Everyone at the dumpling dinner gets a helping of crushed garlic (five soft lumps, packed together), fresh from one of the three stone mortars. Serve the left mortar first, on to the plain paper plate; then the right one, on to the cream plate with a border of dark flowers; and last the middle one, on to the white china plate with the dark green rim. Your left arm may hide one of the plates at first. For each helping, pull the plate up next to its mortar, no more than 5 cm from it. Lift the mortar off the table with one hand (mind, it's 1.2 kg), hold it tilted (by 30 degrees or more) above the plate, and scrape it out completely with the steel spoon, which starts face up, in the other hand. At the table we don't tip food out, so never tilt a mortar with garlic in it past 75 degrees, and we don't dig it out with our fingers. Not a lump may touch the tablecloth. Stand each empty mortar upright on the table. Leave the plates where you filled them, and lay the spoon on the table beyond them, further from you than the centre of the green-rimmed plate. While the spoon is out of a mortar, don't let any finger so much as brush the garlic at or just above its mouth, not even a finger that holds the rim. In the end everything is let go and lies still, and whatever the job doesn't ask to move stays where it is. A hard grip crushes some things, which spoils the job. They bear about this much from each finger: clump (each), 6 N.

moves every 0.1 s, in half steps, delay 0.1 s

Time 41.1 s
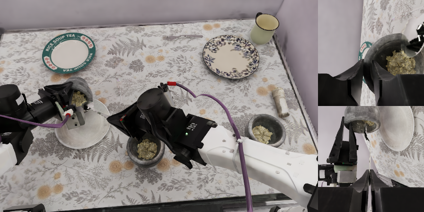C562 R468642318432550554536587466002 L438650348560529574512589455016

L473436531536484510490
L477440525530486507490
L483444521528490505490
L489444518526494503490
L495444516526498503490
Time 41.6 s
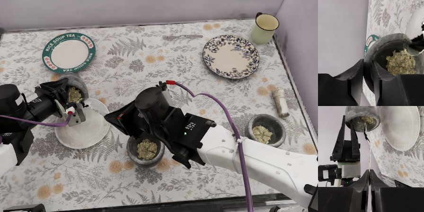C562 R468642319432550555535587465002 L435649349555529579512590458016

L497444514526500503490
L499444514526500501490
L499444514526500501490
R492498506 L499444514526500501490
R485496513 L499444514526500501490
R473496527502500502499 L499444514526500501490
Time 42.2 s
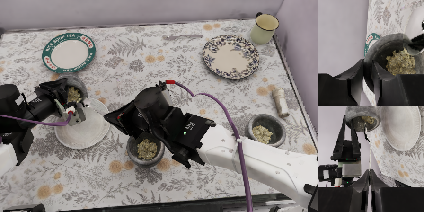C562 R466641320432548555535587466002 L435649349554529579512590459016

R466500535 L499446514526500501490
R464508542500502500499 L499448514524500501490
R464510546 L499452514524500501490
R470512545500504500499 L499452514524500501490
R476514543 L499452516524500501490
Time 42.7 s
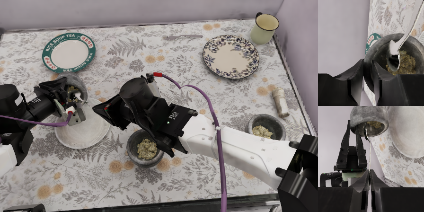C562 R457642326432548555534587466002 L435649349554529579512591459016

R484512535 L499452514524500501490
R492510534 L499452514524500501490
R501504526 L499452516524500501490
R507500520 L499452516524500501490
R509498518 L499452514524500501490
